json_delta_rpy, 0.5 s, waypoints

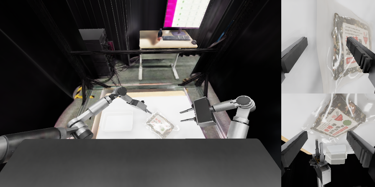R 419 -278 131, 11 63 -77, -99 17 1, 55. L 502 -57 38, -11 -69 -71, -56 -55 62, 55. Base. Head 0 52. Camera 143 -1 738, 62 1 -79, 0 -100 -1

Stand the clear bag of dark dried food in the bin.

{"right": {"position": {"x": -0.2, "y": 0.2, "z": -0.1}, "rotation": {"roll": 0.0, "pitch": 0.1, "yaw": 0.0}}, "left": {"position": {"x": -7.3, "y": -8.6, "z": 2.2}, "rotation": {"roll": -0.1, "pitch": 0.0, "yaw": 0.4}, "grip": 0.16}, "head": {"pan": 0.0, "tilt": -0.1}}
